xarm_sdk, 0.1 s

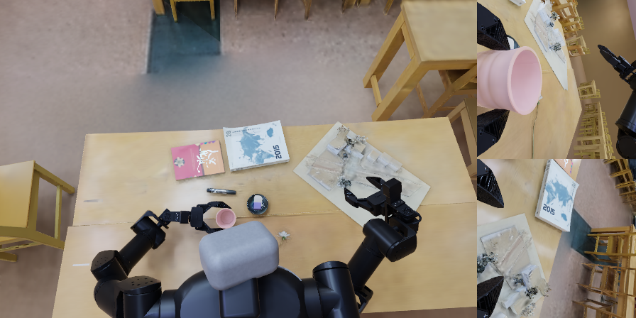R 381 -455 243, 76 29 -59, 36 -93 1, 92. L 316 19 90, -8 -98 -20, -97 12 -23, 75. Camera 27 -9 1383, 39 -2 -92, -8 -100 -1
right.set_servo_cartesian([380.6, -454.8, 242.7, 179.3, -54.1, 21.7])
right.set_gripper_position(850)
left.set_servo_cartesian([315.9, 18.7, 90.4, -130.6, -72.5, -145.1])
left.set_gripper_position(690)

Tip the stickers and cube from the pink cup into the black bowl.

left.set_servo_cartesian([296.3, 33.5, 80.5, -154.3, -79.1, -121.1])
left.set_gripper_position(576)
